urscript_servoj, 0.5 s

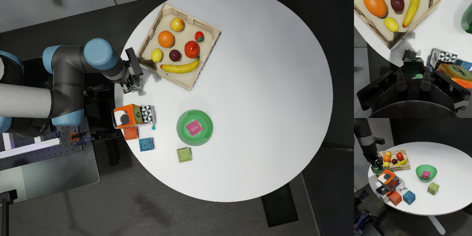R joints -191 -87 132 -135 -90 -21, 421 52 148, 1 0 -100, 17 -99 0, 45. Camera 562 -201 990, 2 8 -100, 97 -22 0
servoj([-3.3400, -1.5166, 2.3019, -2.3634, -1.5706, -0.3668])
rq_move(120)

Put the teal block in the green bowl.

servoj([-3.4873, -1.2469, 1.9245, -2.2528, -1.5695, -0.5144])
rq_move(241)
